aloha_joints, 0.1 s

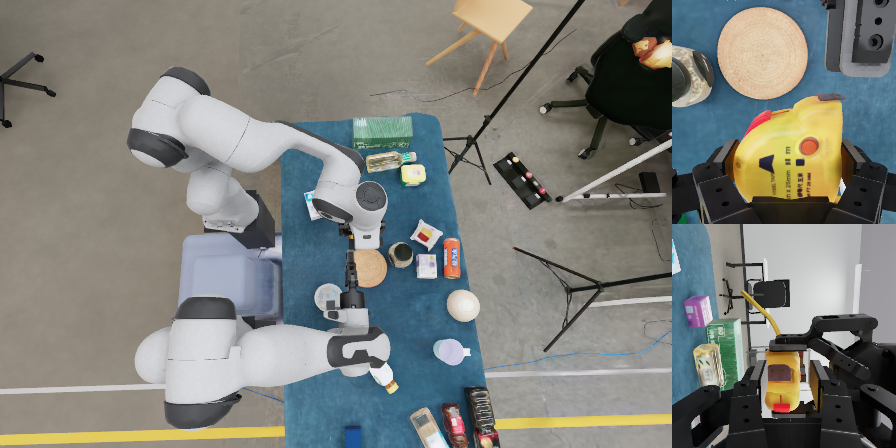R joints 2 7 -5 -146 89 88 73, 413 -15 257, 2 100 1, 2 -1 100, 32. L joints -10 -8 -13 -133 -1 124 23, 448 61 250, -1 1 -100, -100 -1 1, 67. Camera 357 -209 1258, 2 29 -96, 100 -6 0
[-0.175, -0.137, -0.225, -2.318, -0.026, 2.172, 0.398, 0.79, 0.038, 0.123, -0.092, -2.547, 1.554, 1.539, 1.271, 0.37]

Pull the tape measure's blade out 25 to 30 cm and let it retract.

[-0.175, -0.143, -0.225, -2.323, -0.027, 2.174, 0.400, 0.32, 0.063, 0.152, -0.071, -2.527, 1.589, 1.553, 1.259, 0.37]
